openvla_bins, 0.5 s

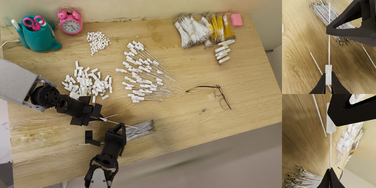R -70 117 736, 24 -60 76, 17 -75 -64, 1. L -148 89 732, 63 38 67, -23 92 -31, 8. Camera 776, 24 -26 -94

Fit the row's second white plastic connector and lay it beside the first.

121 126 128 128 128 128 0 128 128 128 128 127 128 0
